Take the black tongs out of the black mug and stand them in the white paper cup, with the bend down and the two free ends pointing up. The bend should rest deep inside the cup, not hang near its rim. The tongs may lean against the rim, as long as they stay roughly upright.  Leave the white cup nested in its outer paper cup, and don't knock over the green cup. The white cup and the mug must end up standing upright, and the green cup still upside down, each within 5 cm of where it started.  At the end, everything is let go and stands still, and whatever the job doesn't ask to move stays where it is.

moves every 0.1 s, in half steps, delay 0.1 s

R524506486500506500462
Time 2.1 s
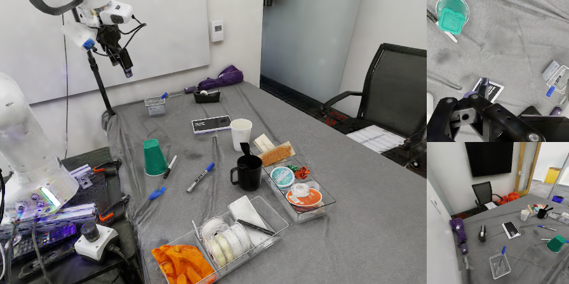C536 R420568450498595531435475572084e328490356

R549510473500510500462
R592520450498522500465
R626526431498530498475
R648532420496538499484
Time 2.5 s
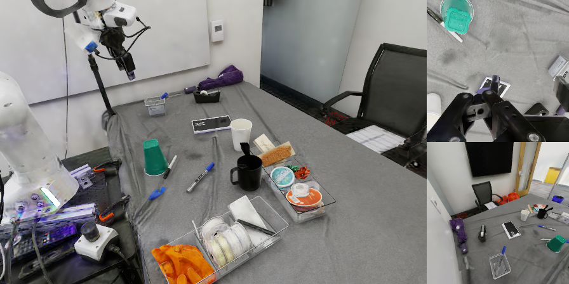C536 R426569447500595532440474576058e329488358

R660532418494542499492
R662534418494546499500
R664534420492550501500
R665538422492554501500
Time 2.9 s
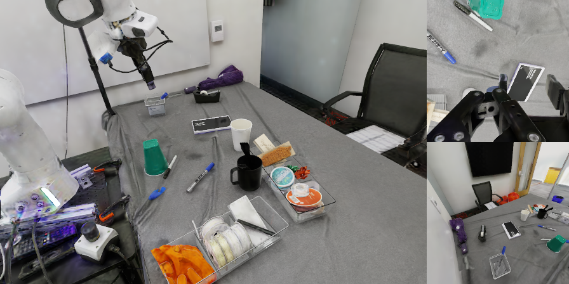C536 R447574435507595531458475587046e336483367

R665540422492556503500
R665544422492556503500
R665546422492556503500
R665552422492556503500
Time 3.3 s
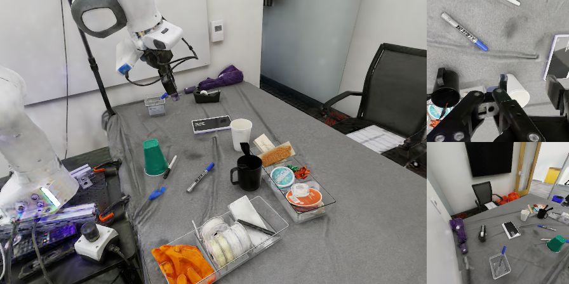C536 R468580423515595527483476595046e351477376

R665556424492554503500
R663564426492552503500
R661570428494548501500
R645578441494540501500
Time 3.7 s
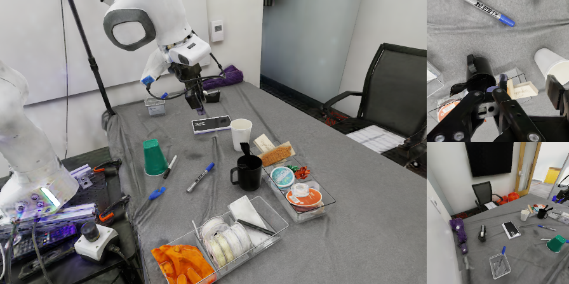C536 R489588411520596520508478597046e370476384

R627582453496534501500
R595572472498524502500
R571562486500516500500
R546536495502510500500
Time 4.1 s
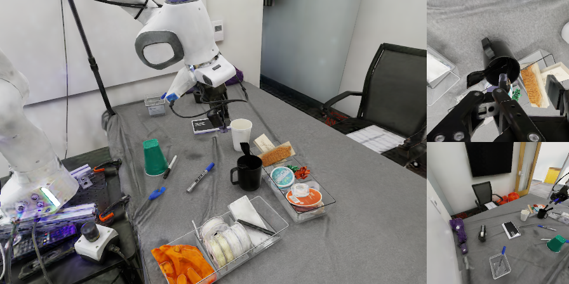C536 R504600404522597514522481596046e387479389

R532514497502506498500
R522498501
R516492502
R514492500
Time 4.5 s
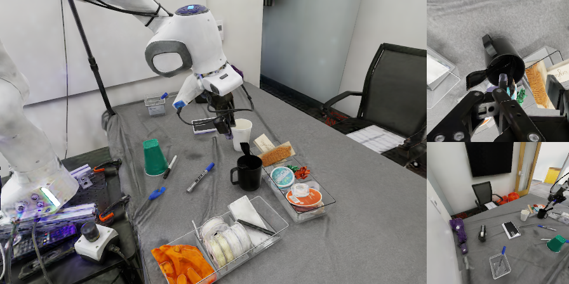C536 R507604404522597513525482595046e393481391

R512494500
R510494501
R508498499
R504500499
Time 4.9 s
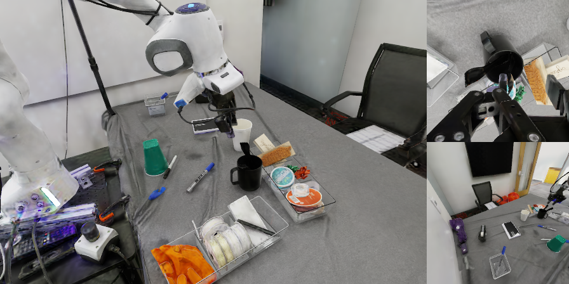C536 R509603404523596514526481595046e393481391

hold
hold
hold
hold
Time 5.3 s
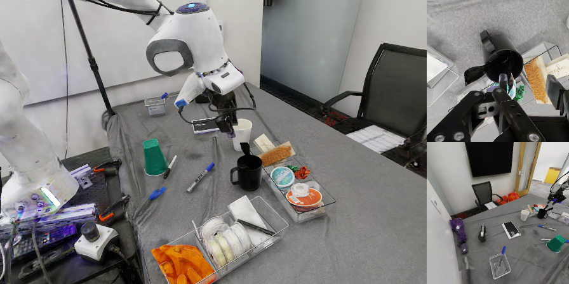C536 R509603404523596514526480595046e393481391

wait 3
R514504488
R531510477
R539534478
R540558486502498500500
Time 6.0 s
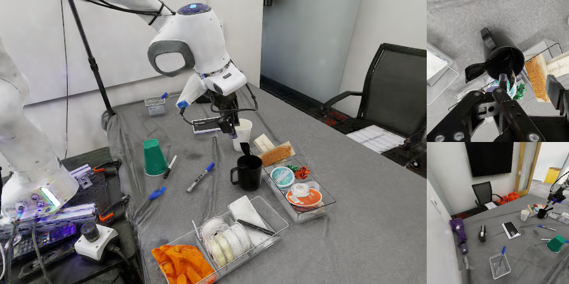C536 R511603402524596514526480595046e395482392

R534576499
R531584508
R526570510
R522552509
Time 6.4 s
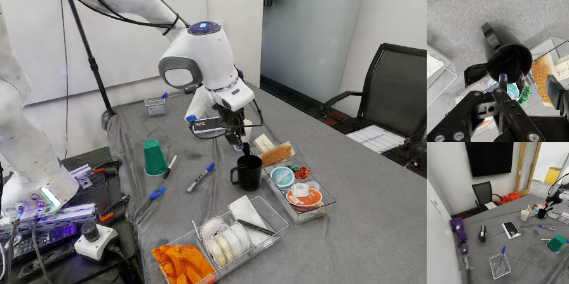C536 R515613402523596515525479594046e403486393

R515528506498498500460
R510510503500498500460
R506498501500500500460
R504494499500500500466
